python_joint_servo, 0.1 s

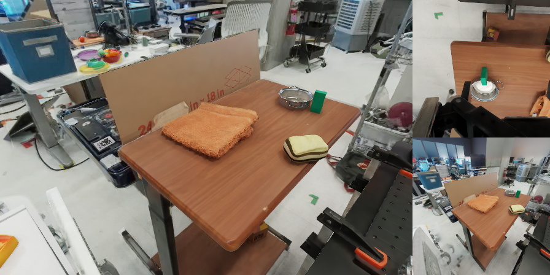R joints -7 -38 -13 -162 -13 140 -17, 374 -131 265, 25 -8 -97, -9 99 -10, 88. Camera 287 476 343, 61 -54 -58, -66 -75 -1
arm.servo_j([-0.131, -0.657, -0.229, -2.820, -0.222, 2.446, -0.295])
arm.gripper.move(0.088)

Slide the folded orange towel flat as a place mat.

arm.servo_j([-0.100, -0.511, -0.155, -2.747, -0.174, 2.486, -0.136])
